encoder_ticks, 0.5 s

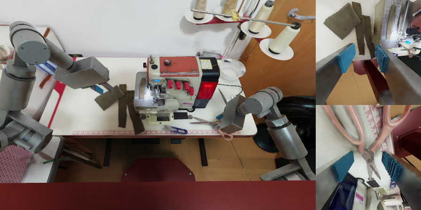R joints 120 -85 65 87 25 -101 -36, 341 -290 32, 11 20 -97, -90 43 -1, 53. L joints -126 -86 124 -107 -36 114 -54, 415 209 210, 14 -30 -94, 1 -95 30, 38. Torso joints 194. Base. Head 0 60. Camera 61 -1 709, 49 0 -87, -1 -100 0
3412,1080,2787,3038,2333,896,1643,53,613,1067,3456,826,1638,3347,1439,38,194,0,0,2048,2048,2730

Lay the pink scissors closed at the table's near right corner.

3403,1080,2784,3016,2328,921,1635,54,613,1067,3456,826,1638,3347,1439,37,194,0,0,2048,2048,2729
